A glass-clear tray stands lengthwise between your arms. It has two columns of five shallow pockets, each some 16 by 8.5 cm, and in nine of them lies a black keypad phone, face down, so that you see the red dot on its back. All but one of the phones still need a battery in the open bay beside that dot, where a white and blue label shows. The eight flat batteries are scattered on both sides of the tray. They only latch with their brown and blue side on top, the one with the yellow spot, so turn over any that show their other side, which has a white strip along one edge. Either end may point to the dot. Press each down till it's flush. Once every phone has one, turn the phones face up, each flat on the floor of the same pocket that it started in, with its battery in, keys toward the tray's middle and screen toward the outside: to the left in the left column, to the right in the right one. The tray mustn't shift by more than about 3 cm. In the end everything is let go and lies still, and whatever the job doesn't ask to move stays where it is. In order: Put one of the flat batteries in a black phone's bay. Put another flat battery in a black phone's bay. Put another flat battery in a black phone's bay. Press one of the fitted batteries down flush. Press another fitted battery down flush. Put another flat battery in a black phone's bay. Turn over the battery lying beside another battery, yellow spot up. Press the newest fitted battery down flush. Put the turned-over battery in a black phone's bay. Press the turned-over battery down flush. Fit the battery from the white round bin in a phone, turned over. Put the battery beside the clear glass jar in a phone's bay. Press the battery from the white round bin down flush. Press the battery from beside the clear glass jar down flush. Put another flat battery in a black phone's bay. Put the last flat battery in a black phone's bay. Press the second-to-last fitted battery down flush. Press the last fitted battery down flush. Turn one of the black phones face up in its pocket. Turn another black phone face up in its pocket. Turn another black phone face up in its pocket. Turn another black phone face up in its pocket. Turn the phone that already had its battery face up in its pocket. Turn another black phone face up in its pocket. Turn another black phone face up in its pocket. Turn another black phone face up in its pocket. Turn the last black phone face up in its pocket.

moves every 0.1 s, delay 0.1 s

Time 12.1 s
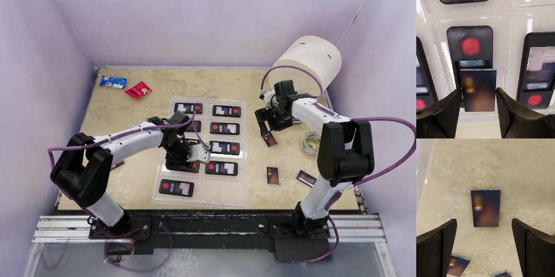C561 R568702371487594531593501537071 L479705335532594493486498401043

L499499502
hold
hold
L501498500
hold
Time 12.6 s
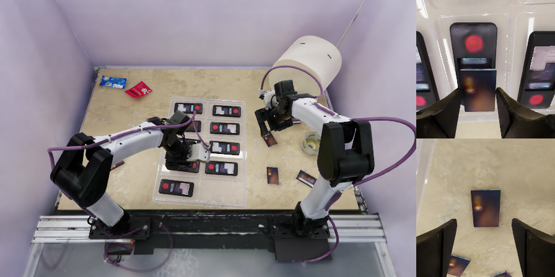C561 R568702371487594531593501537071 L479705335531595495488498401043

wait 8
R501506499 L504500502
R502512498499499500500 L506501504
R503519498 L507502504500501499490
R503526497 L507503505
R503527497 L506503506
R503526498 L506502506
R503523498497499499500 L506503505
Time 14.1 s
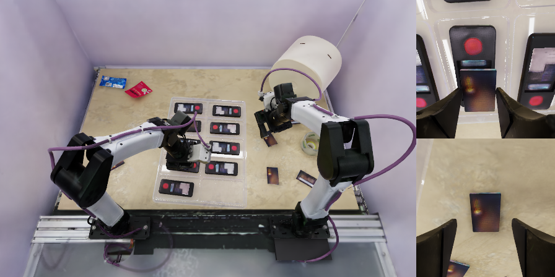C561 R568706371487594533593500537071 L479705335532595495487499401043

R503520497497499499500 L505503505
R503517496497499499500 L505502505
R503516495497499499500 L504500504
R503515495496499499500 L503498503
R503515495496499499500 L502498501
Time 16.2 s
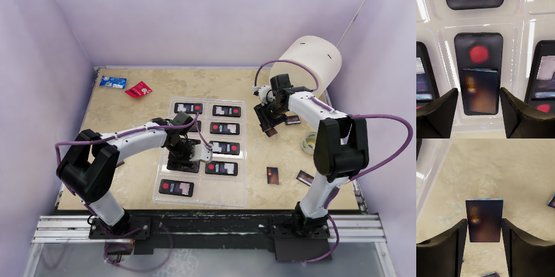C561 R560694377482593531583497556043 L481708336532594494487499401054

R424495499495445500490 L497480500
R426507498493444498490 L498471500
R433509499494447499490 L500467503
R438506500496450500490 L502465505503500498500
R454506496497461501490 L501472504503500498500
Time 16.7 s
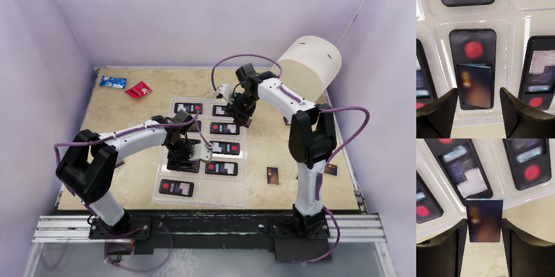C561 R533697383471595512532498595043 L480704335531595492487496401054

R467507493497471501490 L500478502502500498500
R481507489496482501490 L500486503502500498472
R489506490497489502490 L501491504503500498472
R491502492498494502490 L502498505503500498480
R491500492498496503490 L502505505503500498500
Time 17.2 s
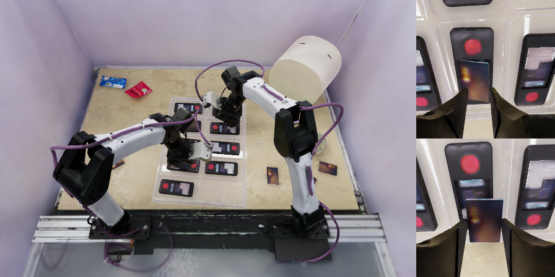C561 R527702383470595504510499600043 L480703335531595492487496401026

R491500492498497503490 L501513505503500498500
R491499492498497503490 L500519503
R491498493498498503490 L501519504
R491497493498498503490 L502517505
R491497493498498503490 L502510506
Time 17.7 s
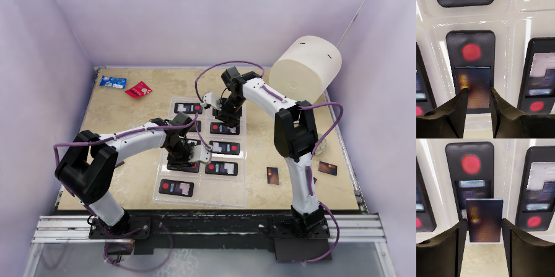C561 R527703383470595503509499600044 L480708335532594492487497401026

R491497493498498503490 L501507505
R492497493498498502490 L501507505
R493497494 L501507505
R496497495 L501507505
R499498497 L501506505
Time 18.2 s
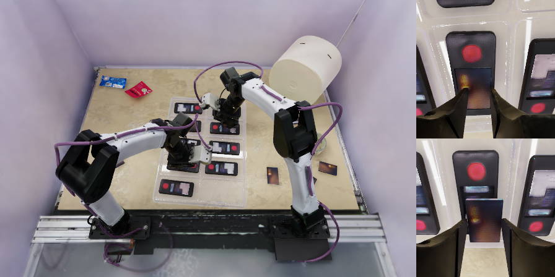C561 R524703381467595502507501600044 L480708335532594492487497401026

R502498499 L501507505
R503498500 L501507505
R502498500 L501506505
R502498501 L501507505
R501497502 L501507505
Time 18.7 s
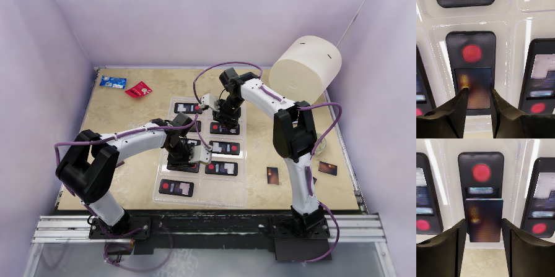C561 R524703380468595500507502600044 L480708335532594492487497401026

R501497502 L501507505
R501497503 L501507505
R500497503 L501506505
R500498503 L501506505
R500498502 L501507505
R501499502 L501507505
L501506505
L501506505
R498502500 L501497505
R495505499 L501488505
R495508498 L501471505
R495511499 L501455505
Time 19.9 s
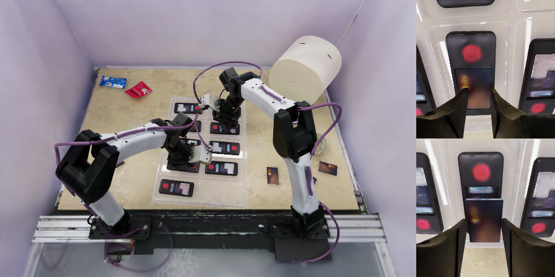C561 R524702381468595501507502600044 L480708335532594492487496401026

R496511498 L495445510502498499500
R497511497 L489441513503496499500
R497510496 L469457520502491499500
R497509496 L452474526501486500500
R498509496 L435488536500481501500
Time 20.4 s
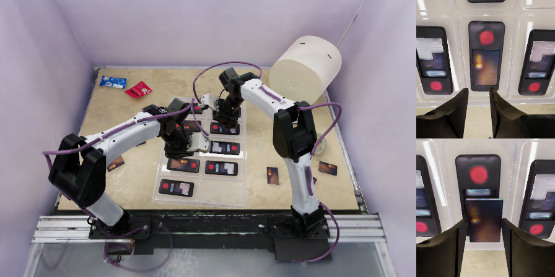C561 R523703381467594502507501600044 L475694341534594496496497400026

R498509496 L429493543501480501500
R498508496 L428497548502480500540
R499505498 L429502551502480500540
R500506500 L435508547502482500540
R501508501 L441511544502484500523
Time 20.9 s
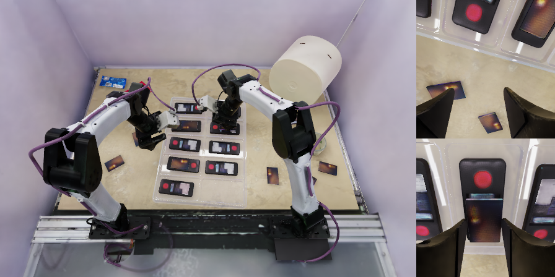C561 R522704380467594501506501600044 L447697358532595505529495404069

R502510500 L458510535503489500518
R502510500 L471509530505494500508
R502508500 L486507520505498500500
R502505501 L493505516505500500500
R502505500 L496503512505501500500
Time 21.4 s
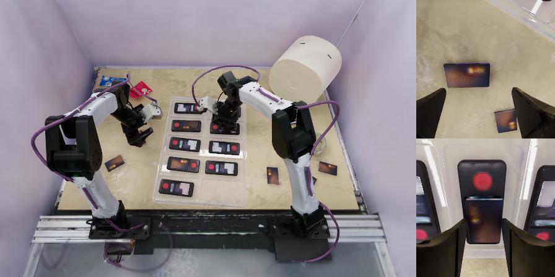C561 R522706380467594502506500600044 L436703365531595509540495408086

R502505500 L496503509504501500500
R502505500 L496501506
R502504499 L496501503
R502502500 L496501501
L496501500
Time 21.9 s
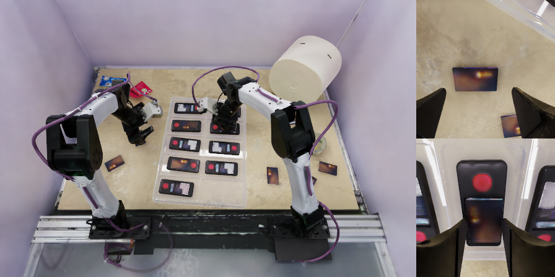C561 R522707380468595501507501600044 L436704368532594512540498408086

R501500500500500499514 L496501500
R501501500499500499511 L496501500
R502495500500500500509 L497501500
R502488500
R501478500
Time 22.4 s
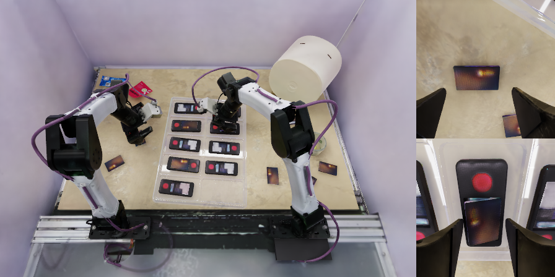C561 R523708380468595501507501600054 L435704368532594512539498408086

R501470500
R501466501
R501467501
R502475498
R502480498
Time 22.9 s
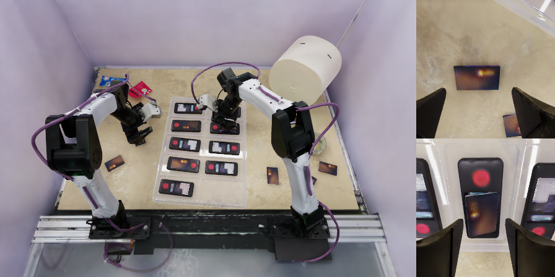C561 R523702381468595500507502600054 L435704368532594512539498408086

R502487499500500501473
R501490500501500501473
R501498501501500502480
R500505501
R501512501
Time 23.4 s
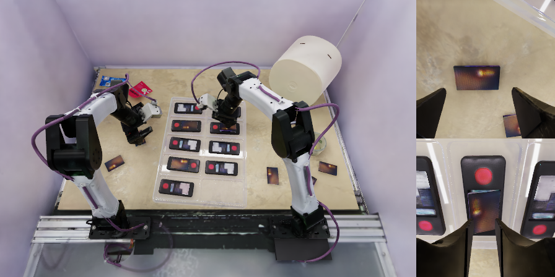C561 R523703380469595499507503600027 L435704368532594512539498408086

R499515501
R498514503502499502500
R497512505503499502500
R498507505502499502500
R499505504
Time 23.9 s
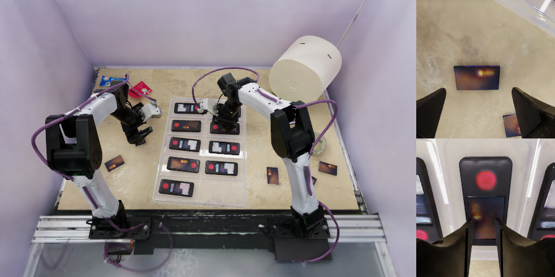C561 R523708379469595500507503600026 L435704368532594512539498408086

R499504504
R498504504
R498504504
R498504504
R498504503
R498504503
R498495503 L499505501
R498485503 L498511503
R497469503 L498517503
R497452502 L498520504
R503445497501500501500 L498517504
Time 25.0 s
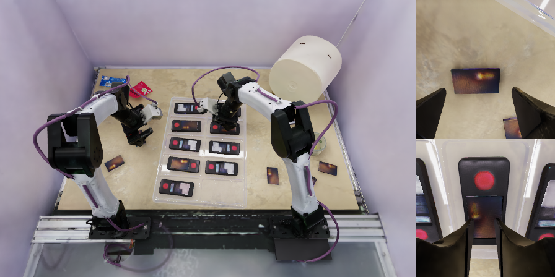C561 R522704381468595501507501600026 L435709367532594510539496408086

R511446488499502501500 L499513506
R529461471497505500500 L499508507
R543466463498508500500 L499505507
R559472454500512501500 L499503505
R564475457503514502500 L499502505
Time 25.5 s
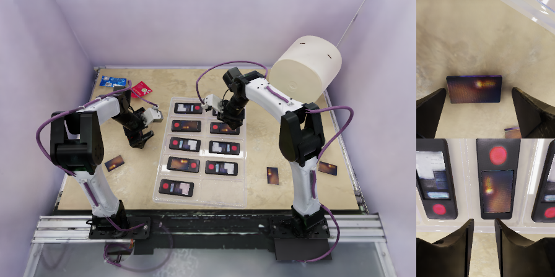C561 R533697371470595498512506599026 L435712367532594510539496408086

R565480458505516503540 L499502505
R564484460506516503540 L499502505
R563489460506515503533 L499502505
R562492460505515503506 L499502505
R562495459505514502500 L499503505502501500495
